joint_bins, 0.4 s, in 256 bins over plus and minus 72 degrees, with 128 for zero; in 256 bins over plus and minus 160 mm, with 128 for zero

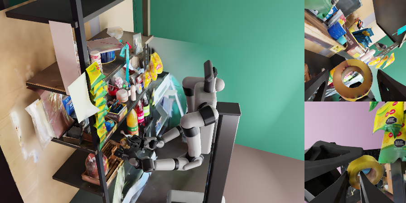R joints 14 7 -38 -93 5 -36 -16, 470 139 34, 61 65 45, 76 -64 -9, 17. L joints 19 2 28 -125 36 70 -66, 491 142 39, 54 -83 16, -55 -20 81, 67. Torso joints 707. Base. Camera 185 1380 1197, 9 -82 -56, -99 -11 0

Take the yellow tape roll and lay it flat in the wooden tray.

128 128 128 128 128 128 128 36 128 128 128 128 128 128 129 146 128 128 128 128
